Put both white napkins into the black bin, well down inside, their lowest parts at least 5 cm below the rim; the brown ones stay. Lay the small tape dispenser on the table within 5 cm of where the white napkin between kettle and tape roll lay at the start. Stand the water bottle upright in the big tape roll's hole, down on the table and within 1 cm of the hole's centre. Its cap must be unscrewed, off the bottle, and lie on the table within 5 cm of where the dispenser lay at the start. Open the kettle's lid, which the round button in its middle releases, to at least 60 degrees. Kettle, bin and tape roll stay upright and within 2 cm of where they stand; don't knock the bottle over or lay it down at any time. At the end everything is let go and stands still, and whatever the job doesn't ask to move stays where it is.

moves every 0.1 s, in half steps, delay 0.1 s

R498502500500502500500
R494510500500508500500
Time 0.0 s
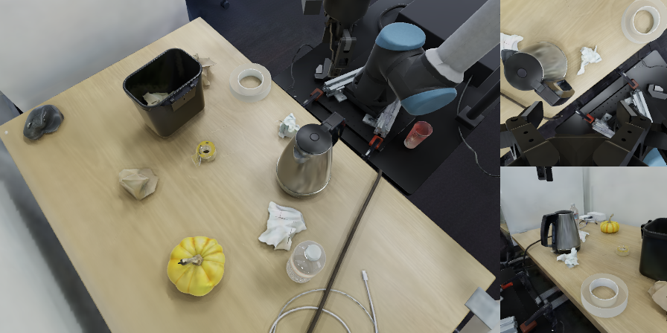C563 R542621372500600500499500600085

R488522500500518500500
R480538498500530500500
R472556500500544500500
R464572501500556500500
R460586501500568498500
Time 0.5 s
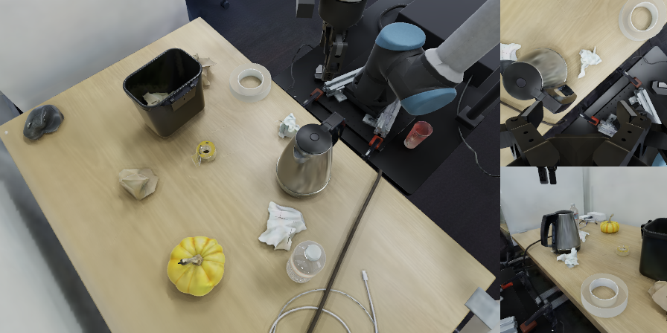C563 R539625371499600500513500599085

R458600503500578498500
R458610505500586498500
R458618507500592498500
R462624509500596498500
R466628511500600498500
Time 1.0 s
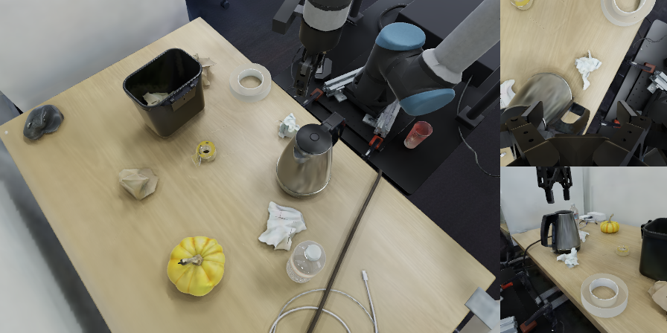C563 R532640372500600500553500585085

R472630512500600498500
R476628514500600500500
R482624516500598500500
R488620518500596500500
R494612518500590498500
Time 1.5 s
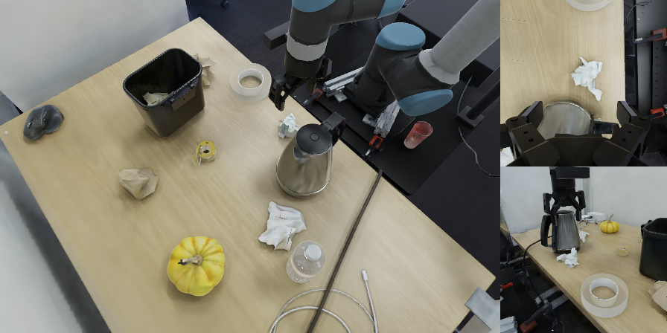C563 R528657373500600500586500552085

R500602518500584498500
R502590516500574498500
R506578514500564498500
R506564512500550498500
R506548510500536498500
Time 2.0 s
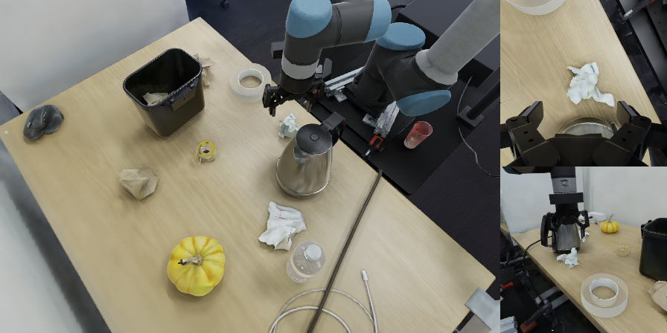C563 R527672376500600500600500509085

R506532508500524498500
R504520504500514500500
R504512504500508500500
R504508502
R504506502
